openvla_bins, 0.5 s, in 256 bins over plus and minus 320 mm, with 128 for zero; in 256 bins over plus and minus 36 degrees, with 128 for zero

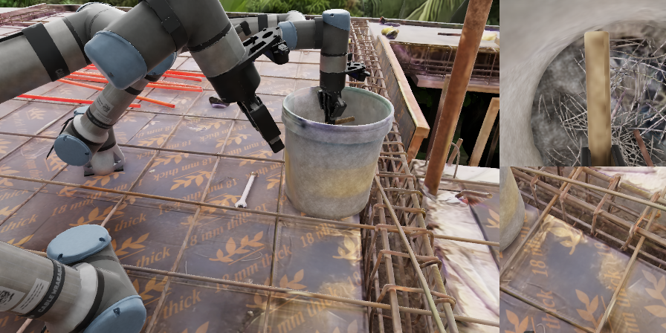R 38 -51 679, 45 67 59, 31 51 -80, 88. L 250 -139 1154, 6 83 55, 33 50 -80, 16. Camera 728, 0 -85 -52

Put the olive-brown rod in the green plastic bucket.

128 128 128 128 128 128 255 126 147 135 132 120 133 0
